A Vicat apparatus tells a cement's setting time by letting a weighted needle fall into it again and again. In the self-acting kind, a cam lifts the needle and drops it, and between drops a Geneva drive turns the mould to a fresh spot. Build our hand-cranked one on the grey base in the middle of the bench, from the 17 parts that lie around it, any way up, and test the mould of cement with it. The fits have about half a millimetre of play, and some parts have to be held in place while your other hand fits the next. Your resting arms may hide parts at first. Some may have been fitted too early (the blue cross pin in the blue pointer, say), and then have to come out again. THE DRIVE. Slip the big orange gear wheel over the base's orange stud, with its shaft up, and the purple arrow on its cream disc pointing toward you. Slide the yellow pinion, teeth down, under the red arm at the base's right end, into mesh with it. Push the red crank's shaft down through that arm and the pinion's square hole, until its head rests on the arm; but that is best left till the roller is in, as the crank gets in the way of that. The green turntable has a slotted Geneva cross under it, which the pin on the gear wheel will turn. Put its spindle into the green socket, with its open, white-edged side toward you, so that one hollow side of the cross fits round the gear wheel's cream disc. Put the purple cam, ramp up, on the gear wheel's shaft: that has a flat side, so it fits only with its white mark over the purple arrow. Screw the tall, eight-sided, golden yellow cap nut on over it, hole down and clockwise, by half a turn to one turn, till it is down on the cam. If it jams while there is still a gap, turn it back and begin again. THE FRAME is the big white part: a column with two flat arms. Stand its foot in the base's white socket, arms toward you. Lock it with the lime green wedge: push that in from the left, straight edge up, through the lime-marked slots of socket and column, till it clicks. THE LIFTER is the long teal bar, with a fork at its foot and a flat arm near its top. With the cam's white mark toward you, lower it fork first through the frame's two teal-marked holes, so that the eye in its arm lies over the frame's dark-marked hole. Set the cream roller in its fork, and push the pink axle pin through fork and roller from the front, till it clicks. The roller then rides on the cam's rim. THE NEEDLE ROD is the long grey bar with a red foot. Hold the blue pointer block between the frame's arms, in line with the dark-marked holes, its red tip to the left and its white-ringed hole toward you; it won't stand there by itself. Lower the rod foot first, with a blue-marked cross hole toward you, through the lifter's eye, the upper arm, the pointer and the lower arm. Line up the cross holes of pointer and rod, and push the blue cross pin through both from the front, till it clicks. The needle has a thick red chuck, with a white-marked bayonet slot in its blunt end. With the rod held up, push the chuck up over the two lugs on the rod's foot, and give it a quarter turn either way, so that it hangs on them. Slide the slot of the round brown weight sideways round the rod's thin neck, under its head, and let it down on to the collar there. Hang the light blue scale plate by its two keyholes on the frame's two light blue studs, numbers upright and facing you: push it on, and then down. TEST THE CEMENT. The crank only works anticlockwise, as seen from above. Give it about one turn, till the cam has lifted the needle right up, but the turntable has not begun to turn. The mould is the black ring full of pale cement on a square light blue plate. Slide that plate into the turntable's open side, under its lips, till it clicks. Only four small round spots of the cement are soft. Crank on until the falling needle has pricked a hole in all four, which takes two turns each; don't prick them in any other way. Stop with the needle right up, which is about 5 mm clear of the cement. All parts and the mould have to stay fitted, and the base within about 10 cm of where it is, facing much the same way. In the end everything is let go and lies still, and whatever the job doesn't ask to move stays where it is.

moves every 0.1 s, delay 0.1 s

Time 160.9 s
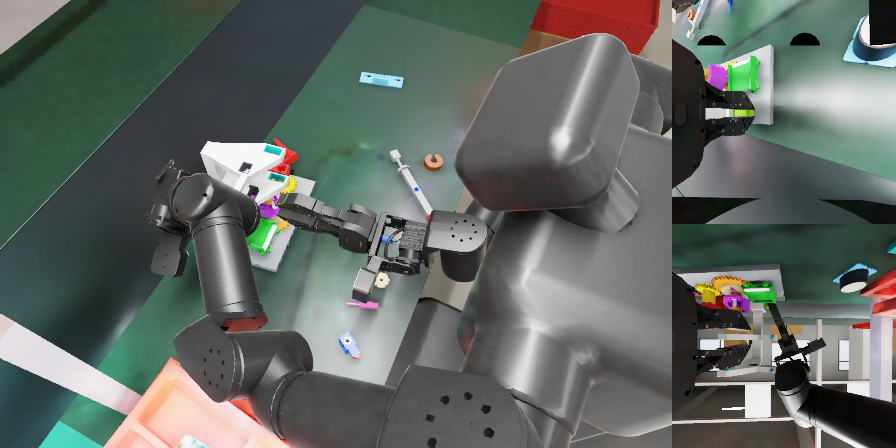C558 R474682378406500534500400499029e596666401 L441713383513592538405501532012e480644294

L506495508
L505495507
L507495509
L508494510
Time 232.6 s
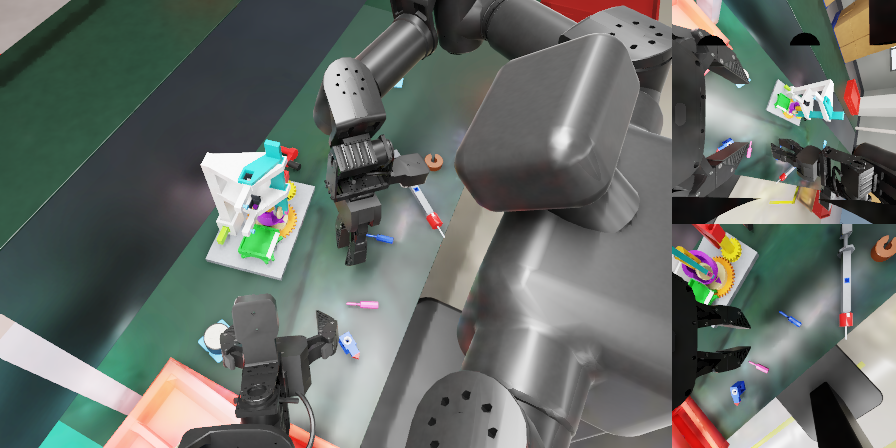C558 R507702361492599493531496405036e552618429 L480674320492572569599499512108e499600195

R514503479501509497500
R515504479501509497500
R514503475502514496500
R515503477501509496500
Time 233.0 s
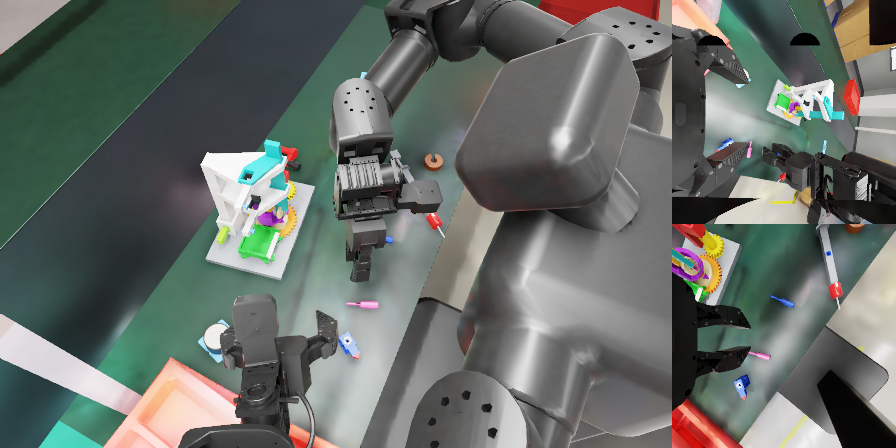C558 R512703353494600497515498401036e551620427 L480674320492572569599499512108e499600195

R512503481501507497500
R511504482501509498500
R512504481501507497500
R509503487501505498500
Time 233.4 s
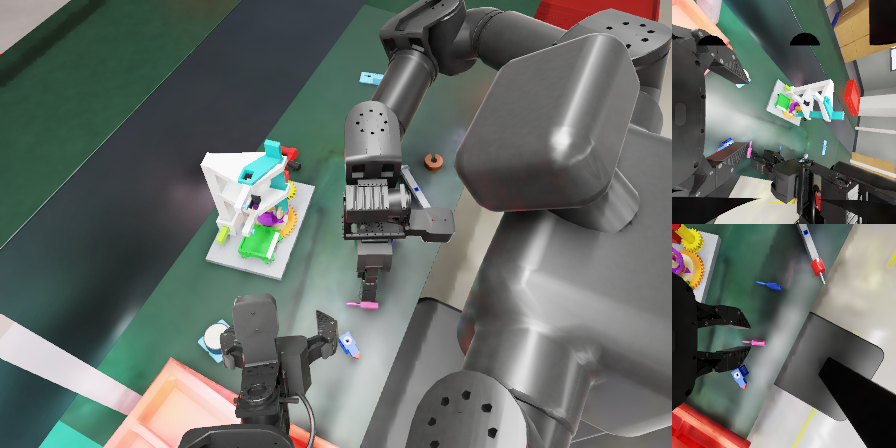C558 R517704345499600500500500400036e549625424 L480674320492572569599499512108e499600195

R505506492
R503509497e496496499
R502509498e495494499
R500507501
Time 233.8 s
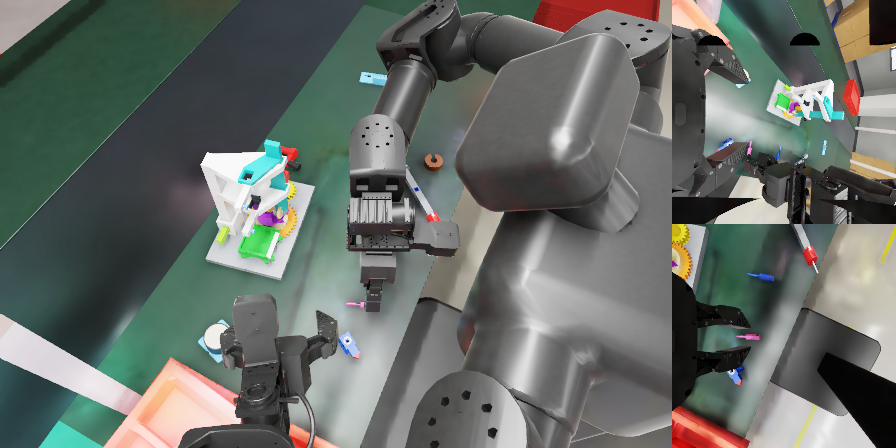C558 R518707343499600499498499400036e548627422 L480674320492572569599499512108e499600195

R500508500500501500500
R500508499
R501507499
R501504499e496498498
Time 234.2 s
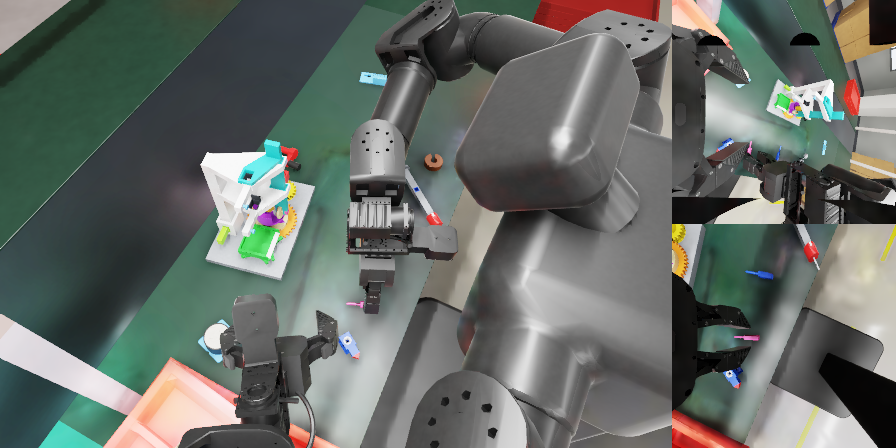C558 R518710343499600499497499400036e547626422 L480674320492572569599499512108e499600195

R501502499e496496499
hold
hold
hold
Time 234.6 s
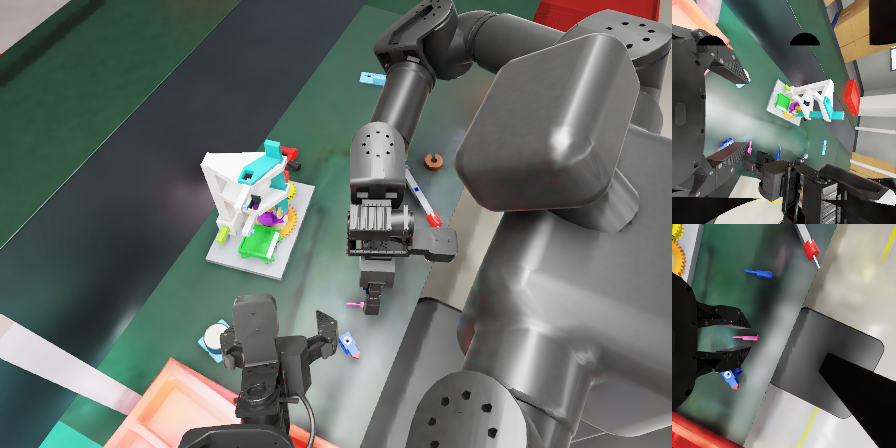C558 R518710343499600499497499400036e547626422 L480674320492572569599499512108e499600195

hold
R500507500501501500500
R500512501
R501514501
R500512501
R500509500
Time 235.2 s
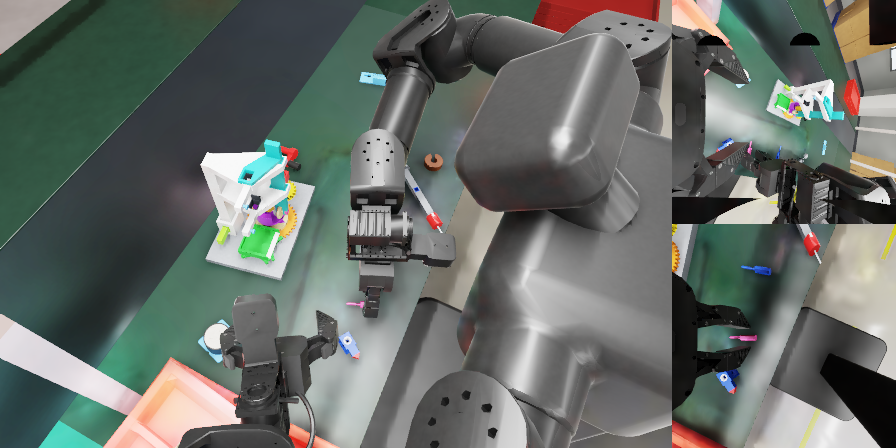C558 R518715343499600500496500400036e546628421 L480674320492572569599499512108e499600195

R500508500
R501508500
R501509501
R501509501
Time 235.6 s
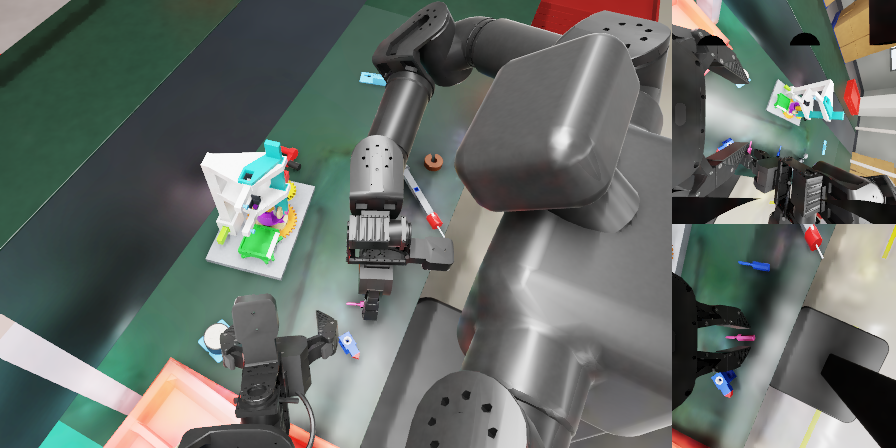C558 R518718343499600500496500400036e546629421 L480674320492572569599499512108e499600195

R500505500
R500502500
hold
hold
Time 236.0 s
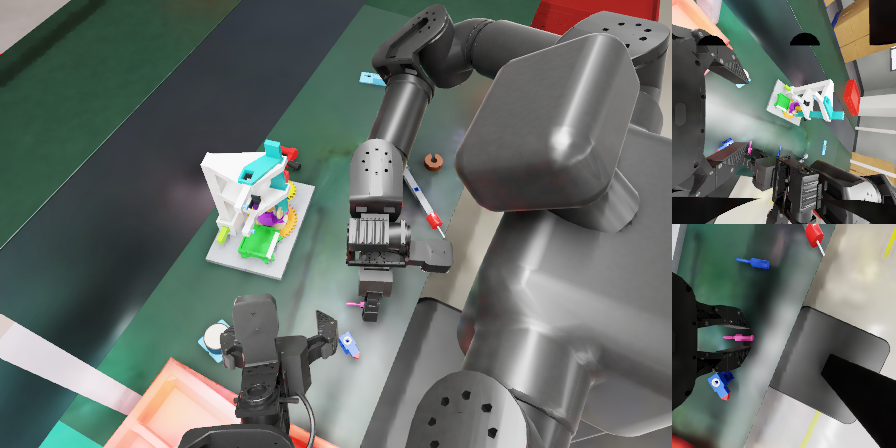C558 R518719343499600500496500400036e546629420 L480674320492572569599499512108e499600195

hold
R500501500500501500463
R500501500500501500463
R500500501500500500472
R500500501500500500488
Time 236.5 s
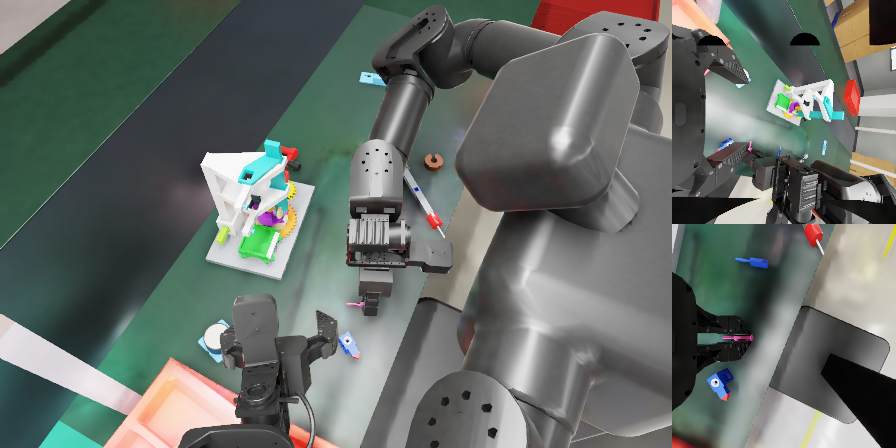C558 R518719343500600500496500400012e547630420 L480674320492572569599499512108e499600195

R499500501500501500488
R499500501500501500488
R500490500
R500480500
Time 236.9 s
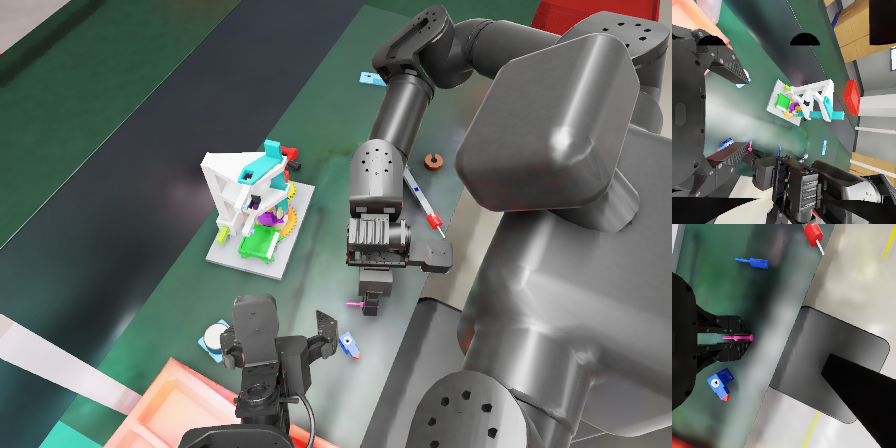C558 R519718343500600500495500400012e547629421 L480674320492572569599499512108e499600195

R499474500
R498474500
R498484500
R498495500
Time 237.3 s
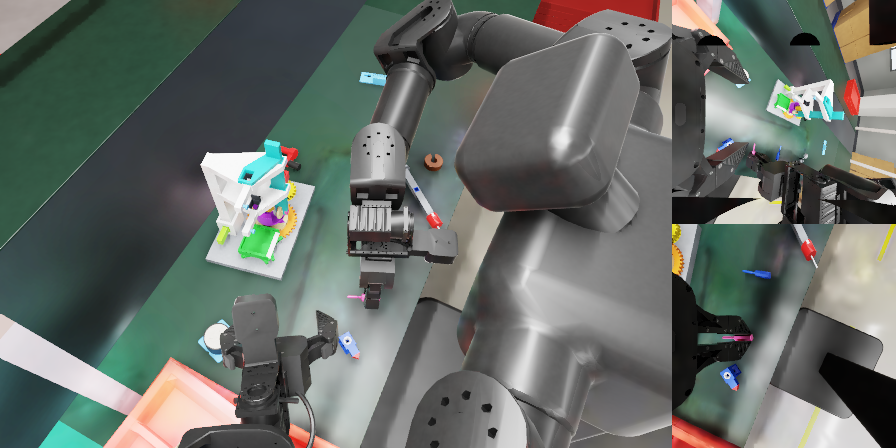C558 R518710343500600500495500400012e547626422 L480674320492572569599499512108e499600195

R501500500
R501499500
R493497512493502501490
R486495525486503502490
R485496526491504502490
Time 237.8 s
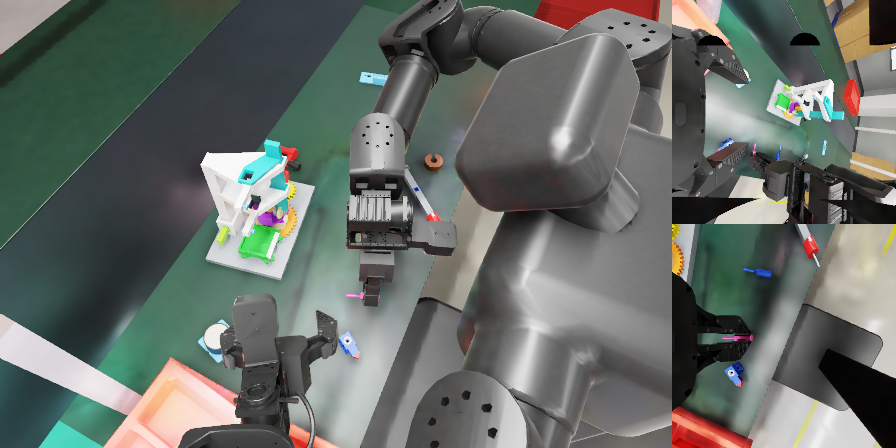C558 R517709344499600492495492400012e550624425 L480674320492572569599499512108e499600195

R485496526491505503490
R484495526486504503490
R485497527491504502490
R484496525490504502490
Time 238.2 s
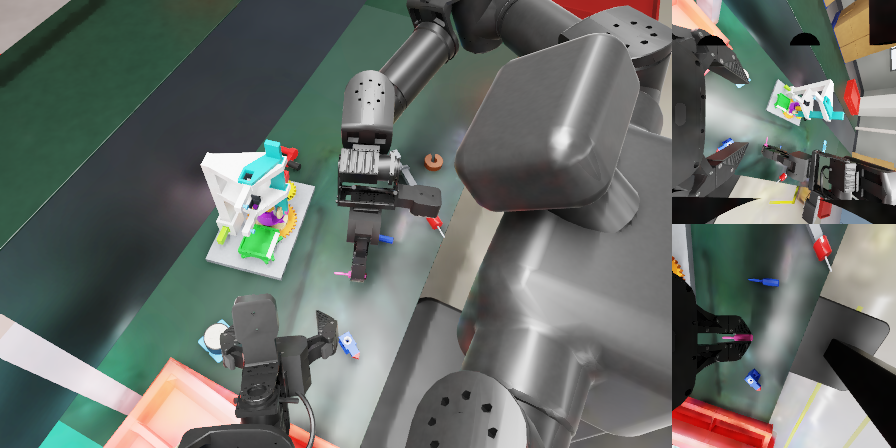C558 R511707354495597475490475404013e562620433 L480674320492572569599499512108e499600195

R483494526486504503490
R485497527491505502490
R486497525490504502490
R484495526486504502490
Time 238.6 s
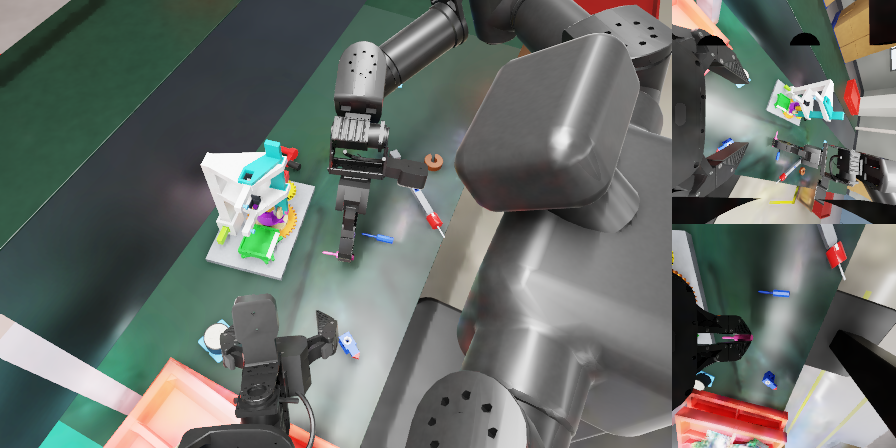C558 R505705363490590457487456411013e569617436 L480674320492572569599499512108e499600195

R487498526491505501490
R487497524490504502490
R486496524487504503490
R487498525491504501490
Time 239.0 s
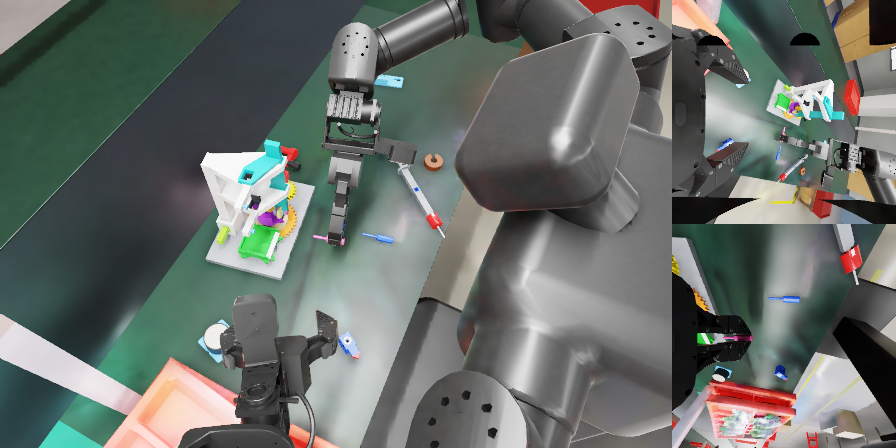C558 R500703371486582444484442420013e571617437 L480674320492572569599499512108e499600195

R489499519492503501490
R487498515492502502490e494508496
R489500514494502501490
R490499509494502501490
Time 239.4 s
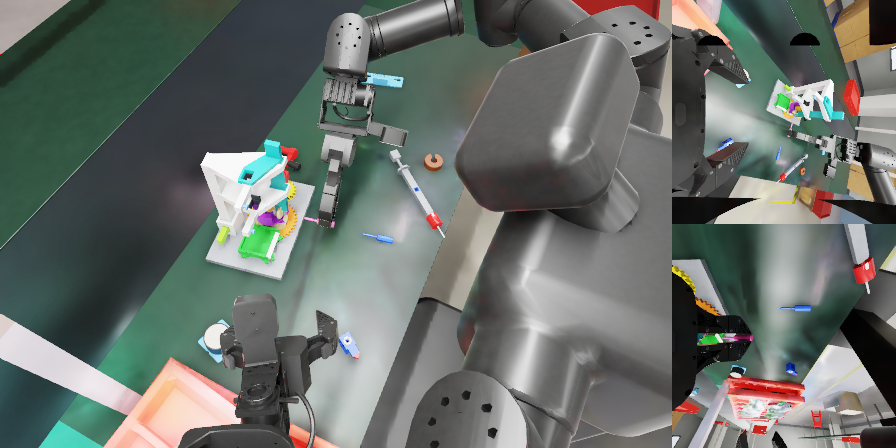C558 R495702380481573435482432429013e569619436 L480674320492572569599499512108e499600195

R494500505497501500490
R495502503
R493502501
R492502501
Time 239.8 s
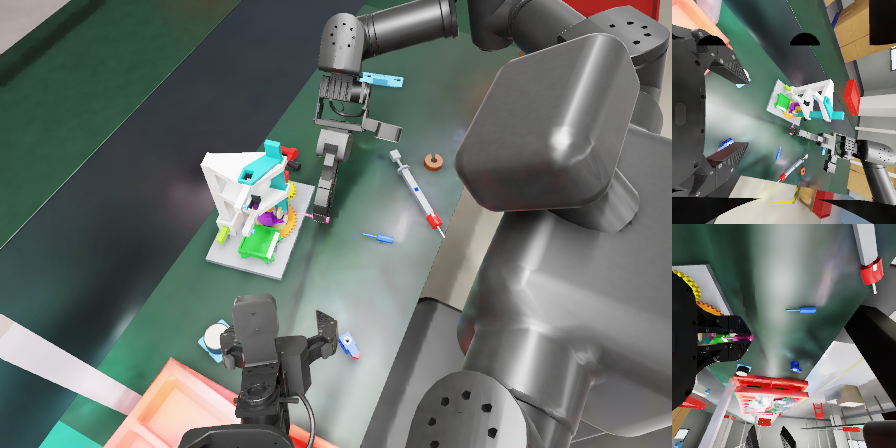C558 R493703382481571433481430431013e567620435 L480674320492572569599499512108e499600195

R492501501499500501490
R493502501
R493502501
R495501500
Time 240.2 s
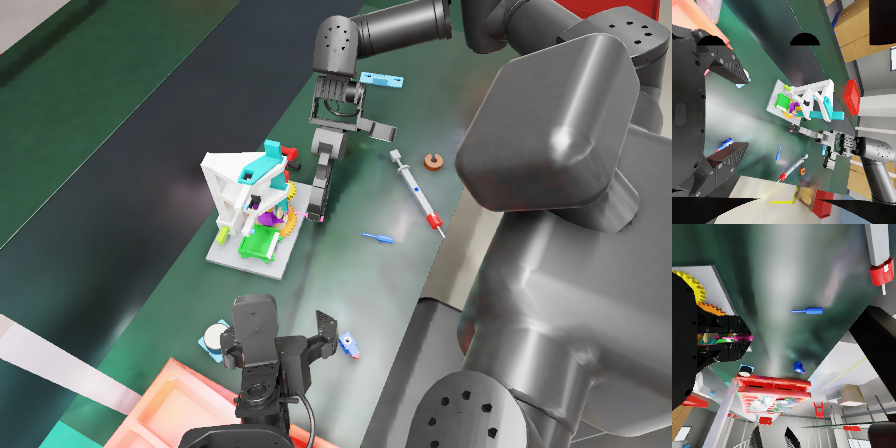C558 R490703383480571432482429432013e565620434 L480674320492572569599499512108e499600195

R498500499
hold
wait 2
R497500500499500499490
R494500500499499498490
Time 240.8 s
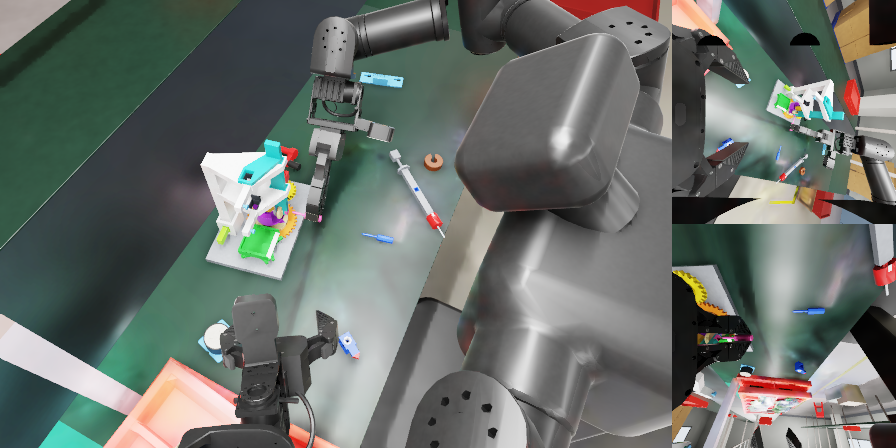C558 R489703383480570432481429432013e563621433 L480674320492572569599499512108e499600195

R494500500
R495500500
R497500501
R496500501
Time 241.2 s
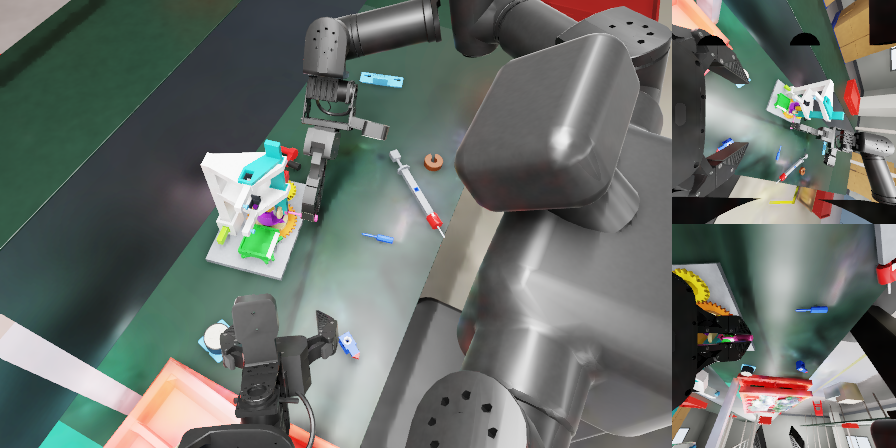C558 R487703384482570431481429432013e560621432 L480674320492572569599499512108e499600195

R496500501
R498501500
hold
hold
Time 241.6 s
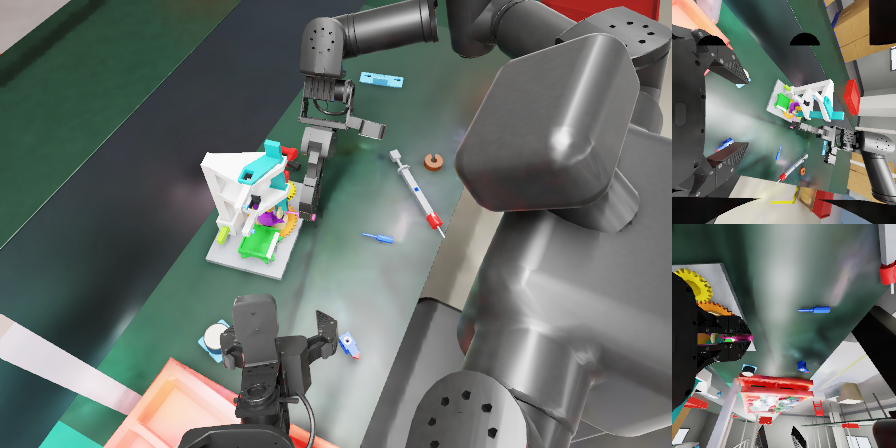C558 R486703384482570431481429432013e558621431 L480674320492572569599499512108e499600195

hold
R497500500
R494500501
R491500502
R489500503
R492500502
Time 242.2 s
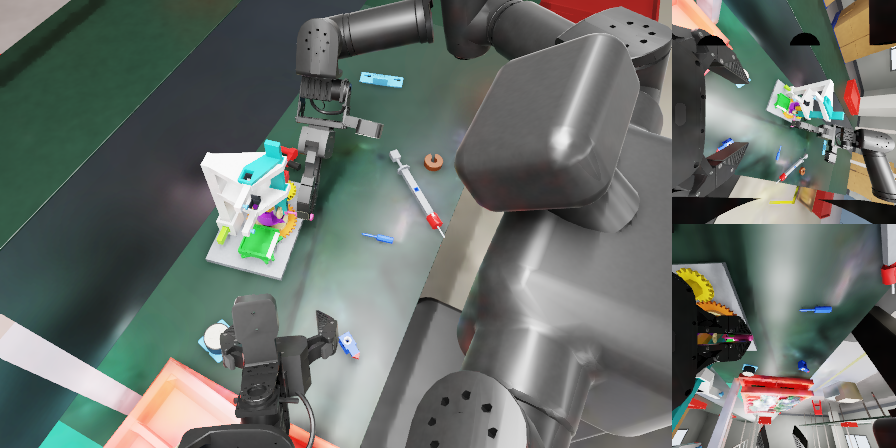C558 R484703384482570431481429432013e556620430 L480674320492572569599499512108e499600195

R492500502
R492500502
R494500502
R494500502e494493499
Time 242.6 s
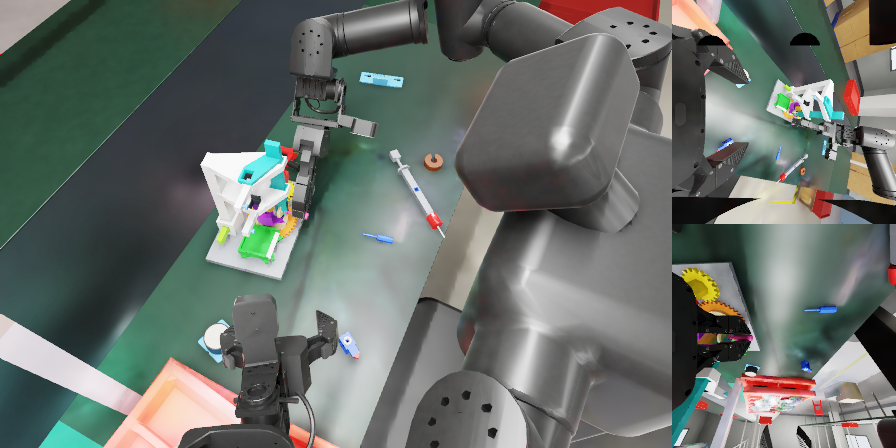C558 R482703385482570431481429432013e553620429 L480674320492572569599499512108e499600195

R493500502e492492498
R494500502
R496500501
R496500501
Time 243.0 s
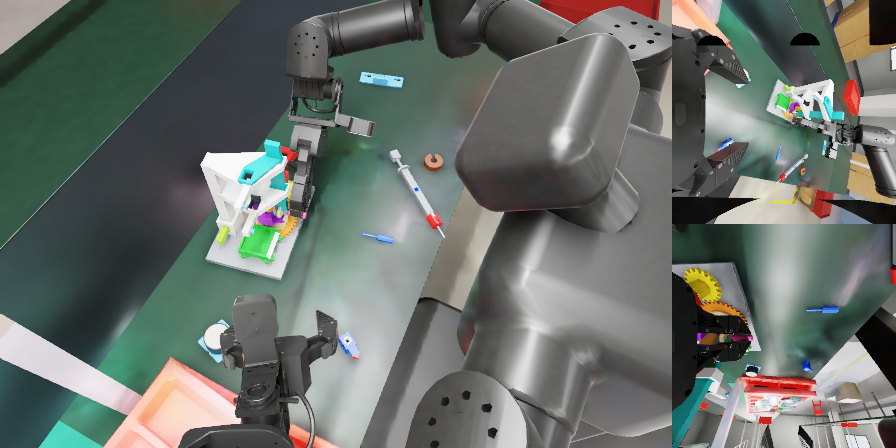C558 R481703385483570431481429432013e551618428 L480674320492572569599499512108e499600195

R496500501
R496500501
R497500501
hold
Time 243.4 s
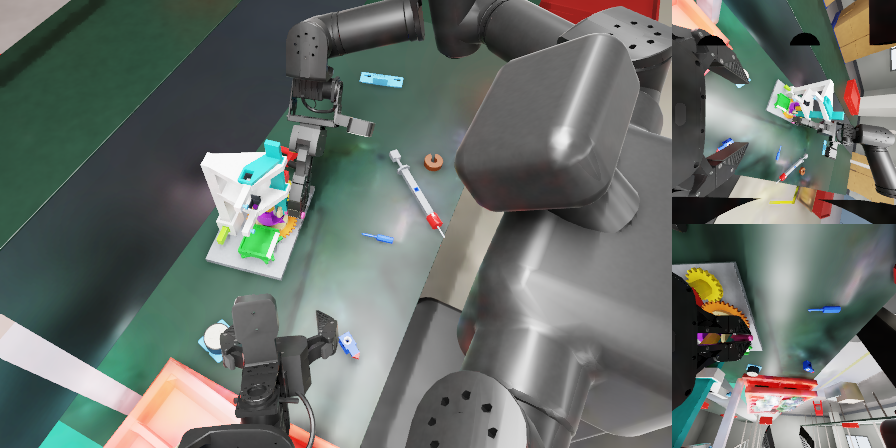C558 R480703385482570431481429432013e551618428 L480674320492572569599499512108e499600195

hold
R497499501
R496498501500501501490
R496498501
R496498501
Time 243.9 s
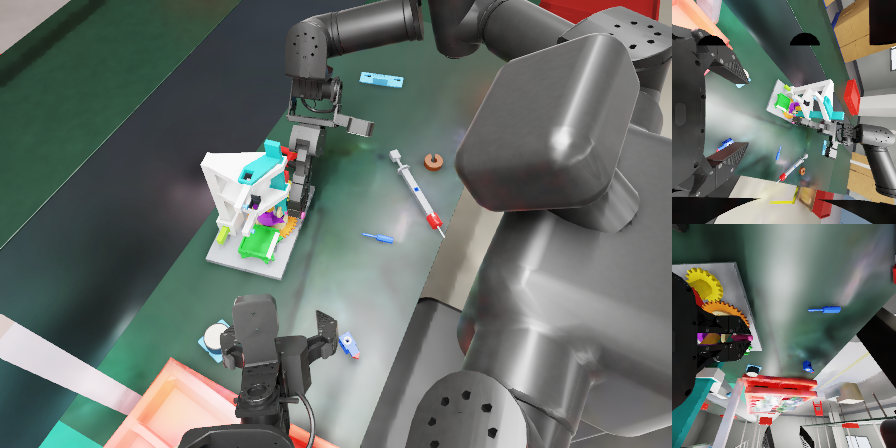C558 R480703385482571432481429432013e551618428 L480674320492572569599499512108e499600195

R497498501
R497498501
R496498501
R496498501
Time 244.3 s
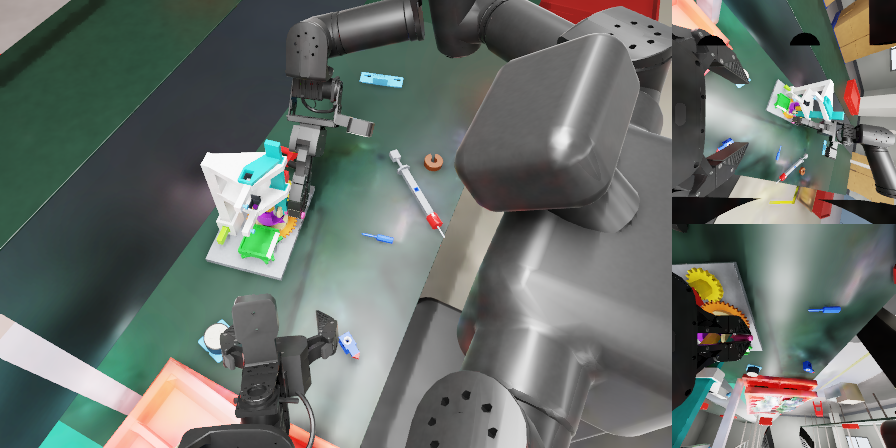C558 R480703385482571432481429432013e551618428 L480674320492572569599499512108e499600195

R497498501
R497498501
R496498501
R496498501
R497498501
R497498501
R497498501
R499499500
R502500499
R503501498499500499490
R503500499
R502500499
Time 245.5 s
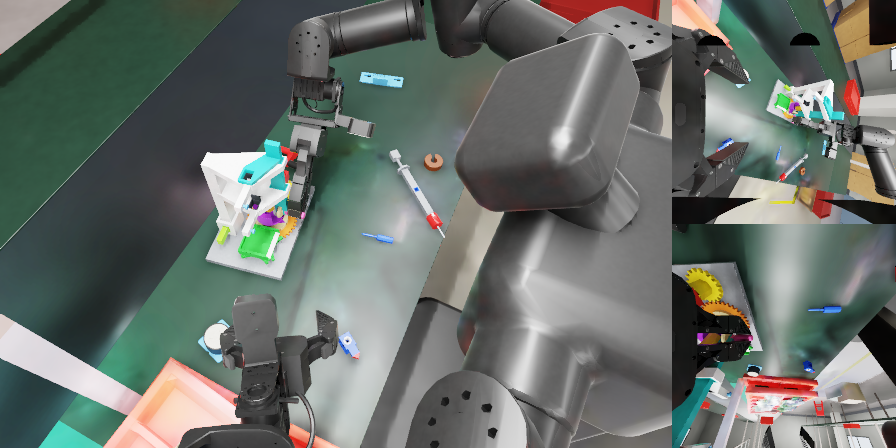C558 R480703385481570432481429432013e552618429 L480674320492572569599499512108e499600195

R502501499
R502501499
R503500499
R502500499
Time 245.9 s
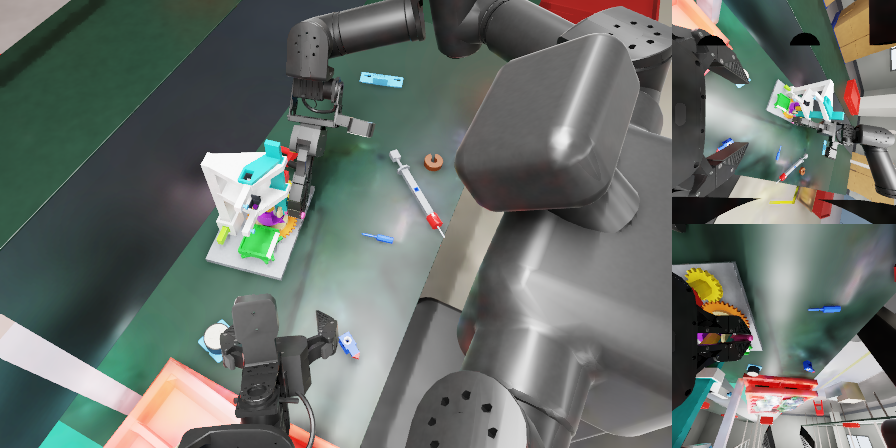C558 R481703385482570431481429432013e551618428 L480674320492572569599499512108e499600195

R502501499
hold
hold
R500500500
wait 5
R499500500501500501514
R499500500501500501510
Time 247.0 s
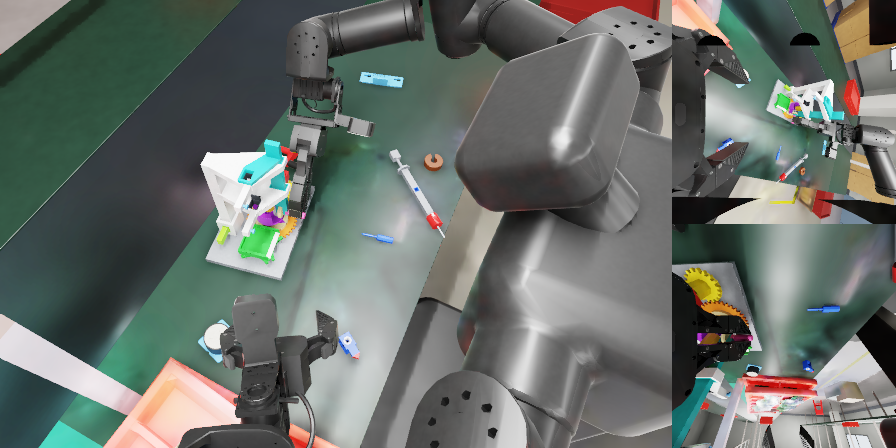C558 R481704385482571432481429432013e551618428 L480674320492572569599499512108e499600195

R500499500500500500508
R499498502
hold
hold
